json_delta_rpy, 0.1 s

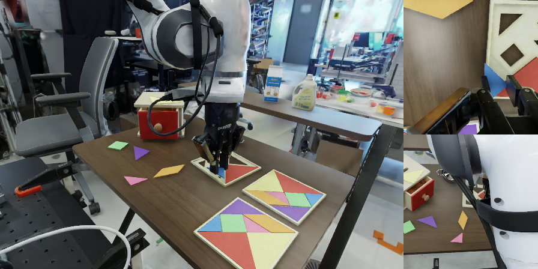R 605 -57 34, 0 -2 -100, 100 -5 0, 28. Camera 249 -348 318, 65 64 -41, 71 -70 4

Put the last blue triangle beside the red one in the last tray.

{"arm": {"position": {"x": 0.2, "y": -0.2, "z": -0.3}, "rotation": {"roll": -0.2, "pitch": -0.1, "yaw": -0.2}, "grip": 0.00}}
